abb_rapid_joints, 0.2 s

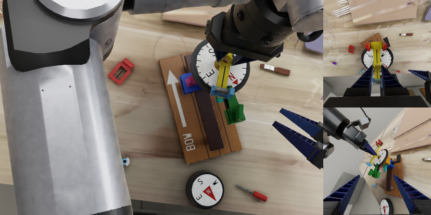R joints 21 -51 22 -127 -121 25 -133, 247 -64 191, 53 82 -20, 39 -45 -80, 102. L joints -90 38 -74 -92 90 88 21, 343 44 189, -4 3 -100, -11 -99 -3, 25. Camera 126 220 847, 17 -10 -98, 9 -99 12
T_ROB_R: MoveAbsJ [21.0,-51.3,21.9,-127.2,-120.9,24.6,-132.8], vmax, fine, tool0;
T_ROB_R: g_MoveTo 102.3;
T_ROB_L: MoveAbsJ [-89.5,38.5,-73.6,-92.0,89.5,87.9,21.4], vmax, fine, tool0;
T_ROB_L: g_MoveTo 24.6;

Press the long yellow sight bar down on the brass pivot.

T_ROB_R: g_MoveTo 103.4;
T_ROB_L: MoveAbsJ [-89.3,38.0,-74.1,-91.6,89.1,87.7,21.2], vmax, fine, tool0;
T_ROB_L: g_MoveTo 0.0;
